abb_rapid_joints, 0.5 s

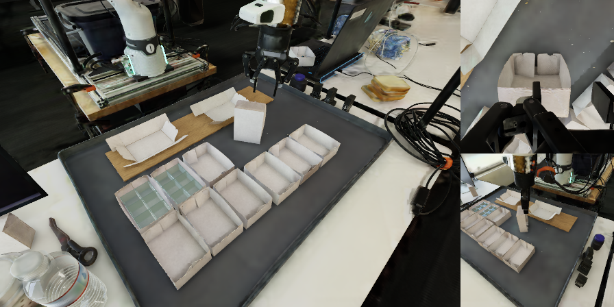R joints -7 15 18 -121 -16 136 77, 566 84 146, 1 -8 -100, 82 57 -4, 53. Camera 919 -362 469, -52 47 -72, 66 75 1
MoveAbsJ [-7.4,15.5,17.7,-121.5,-16.5,136.3,77.4], vmax, fine, tool0;
g_MoveTo 52.8;

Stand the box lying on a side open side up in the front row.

MoveAbsJ [12.3,15.7,11.2,-128.0,-66.0,131.5,129.8], vmax, fine, tool0;
g_MoveTo 38.1;
